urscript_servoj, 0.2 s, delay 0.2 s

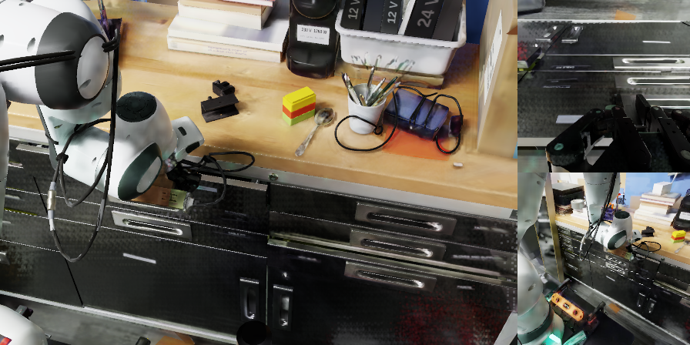R joints -2 33 3 -133 11 185 -15, 581 -4 232, 31 2 -95, -7 100 0, 19. Camera -219 -437 1197, 67 21 -71, 30 -96 0
servoj([-0.0428, 0.5706, 0.0574, -2.3199, 0.1880, 3.2368, -0.2668])
rq_move(196)

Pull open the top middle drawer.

servoj([-0.1687, 0.4630, 0.1532, -2.6249, 0.1480, 3.4313, -0.2678])
rq_move(254)
